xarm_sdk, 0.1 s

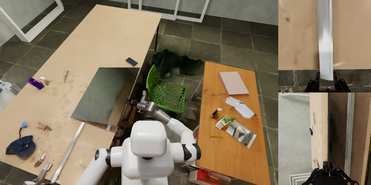R 498 134 145, 47 82 -33, -11 -31 -94, 5. L -82 687 24, 16 -6 -98, -32 -95 1, 31. Camera -151 45 1288, 54 -3 -84, -6 -100 -1
right.set_servo_cartesian([498.5, 134.3, 145.0, -109.2, -3.0, -28.8])
right.set_gripper_position(63)
left.set_servo_cartesian([-82.1, 687.4, 23.6, 179.7, -9.9, -18.8])
left.set_gripper_position(375)

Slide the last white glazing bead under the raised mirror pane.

right.set_servo_cartesian([498.4, 134.3, 145.0, -109.2, -2.9, -28.8])
right.set_gripper_position(0)
left.set_servo_cartesian([-68.3, 682.2, 24.6, 179.7, -10.1, -18.7])
left.set_gripper_position(0)
